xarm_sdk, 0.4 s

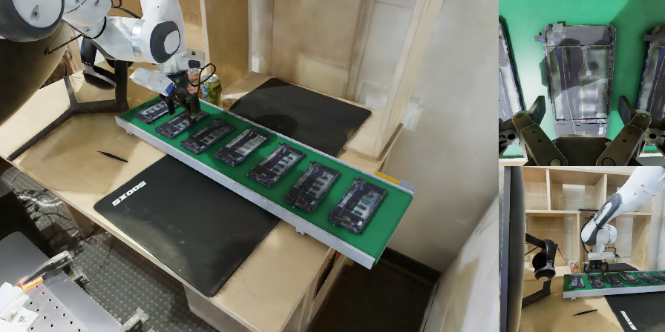R 676 208 62, -2 -2 -100, -6 -100 2, 88. Camera 102 -468 646, 60 44 -67, 59 -81 -1
arm.set_servo_cartesian([675.6, 208.3, 61.9, 178.9, 0.9, -3.5])
arm.set_gripper_position(849)

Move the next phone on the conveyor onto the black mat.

arm.set_servo_cartesian([677.1, 209.6, 54.6, 180.2, -0.1, -2.5])
arm.set_gripper_position(850)
